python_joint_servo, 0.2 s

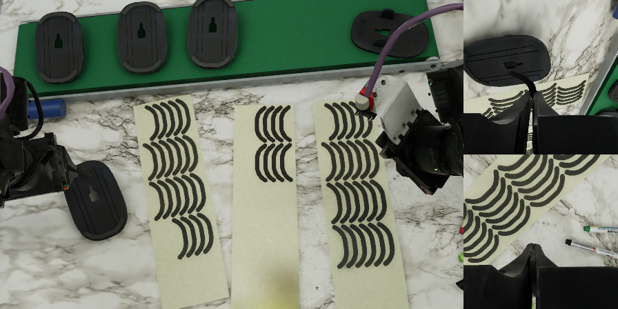R joints 22 82 57 -35 -15 -31, 296 -159 104, 36 43 -83, 82 -58 5, 0. L joints 6 77 57 -55 -8 -96, 279 328 109, 25 18 -95, 94 20 28, 5. Camera 4 0 852, 38 10 -92, 4 -99 -9
right.servo_j([0.382, 1.440, 1.002, -0.612, -0.262, -0.533])
right.gripper.move(0.000)
left.servo_j([0.105, 1.336, 0.998, -0.956, -0.141, -1.680])
left.gripper.move(0.005)

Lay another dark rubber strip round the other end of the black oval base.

right.servo_j([0.303, 1.437, 1.091, -0.619, -0.311, -0.499])
left.servo_j([0.136, 1.371, 0.953, -0.852, -0.082, -1.739])
left.gripper.move(0.000)
